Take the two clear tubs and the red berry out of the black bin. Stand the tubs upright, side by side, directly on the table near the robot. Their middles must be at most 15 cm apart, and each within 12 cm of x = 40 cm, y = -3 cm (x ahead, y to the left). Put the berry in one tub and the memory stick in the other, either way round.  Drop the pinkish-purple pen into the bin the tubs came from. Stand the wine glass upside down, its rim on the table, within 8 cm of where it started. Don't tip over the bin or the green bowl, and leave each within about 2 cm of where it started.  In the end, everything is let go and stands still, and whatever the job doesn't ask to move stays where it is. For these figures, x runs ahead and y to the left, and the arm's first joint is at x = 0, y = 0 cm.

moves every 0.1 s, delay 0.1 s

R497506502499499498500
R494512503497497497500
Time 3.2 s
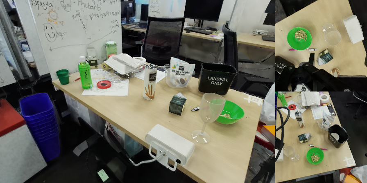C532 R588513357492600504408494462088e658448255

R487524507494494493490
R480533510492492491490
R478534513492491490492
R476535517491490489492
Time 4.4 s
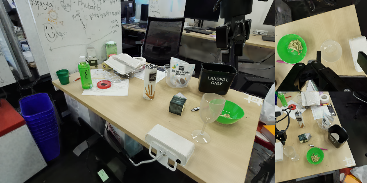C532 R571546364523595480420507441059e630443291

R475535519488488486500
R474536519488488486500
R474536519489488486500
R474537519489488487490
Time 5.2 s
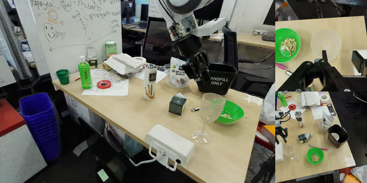C532 R559570371550581469436510424049e603460318

R484538515489489487500
R487540513489489487500
R489541511489489487500
R492539510489489487500
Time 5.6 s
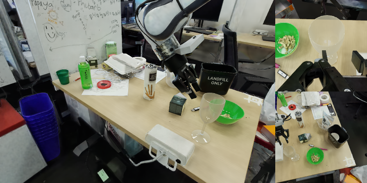C532 R557583372562571466445509417049e592476327

R493541509489489487500
R494541509489489487500
R495540509490490488500
R495527509492492491500
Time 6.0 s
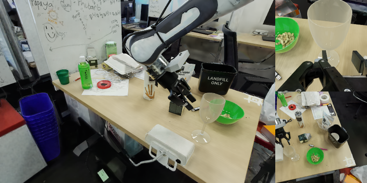C532 R556597372573559466455506411049e583492332

R495523509493493492500
R496517509494494493500
R496514509495494494500
R497513508496495494500
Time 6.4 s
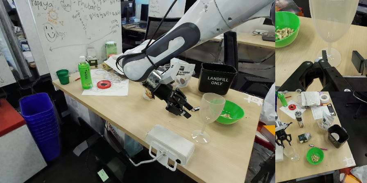C532 R556605373579551467460502408049e578507333

R497511508496495495500
R497509507497496495500
R498504507498496497500
R498503507498497497500
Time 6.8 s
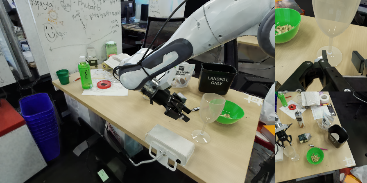C532 R556609373582548468463501407049e577515333

R499502507498497497500
R499502507498497496500
R499504506498496496500
R499502506498497497500
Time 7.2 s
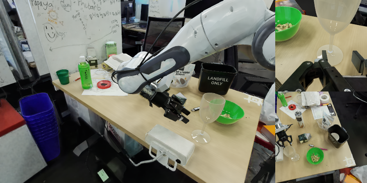C532 R556611373583545468464500407049e576520333

R499500505499497498500
R499497506
R500494506
R500493506
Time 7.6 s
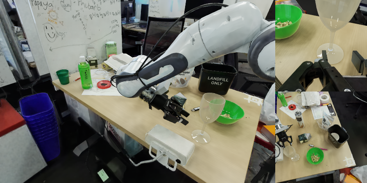C532 R555613373584545468465500406049e576524332

R500493505
R500495504
R500498502
hold
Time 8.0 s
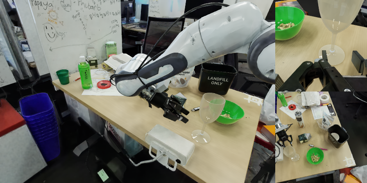C532 R555611375584544469466500406049e575525332

hold
hold
hold
hold
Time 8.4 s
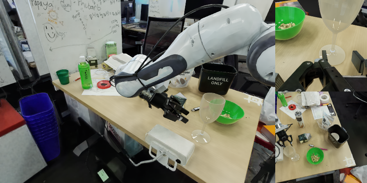C532 R555611375585543470467500406049e575526332

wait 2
R504501498499500499500
R508502497499501497500
R520507492498501493500
R530512489497501490500
R537516486496501488491
R538515485496501488491
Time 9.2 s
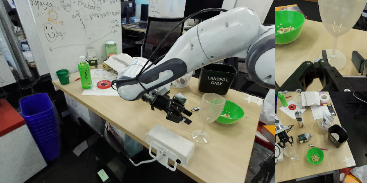C532 R561613373588536468466500406048e575527332

R532511487497502491493
R527507489498502493492
R523503490499502494492
R520501491499501495492
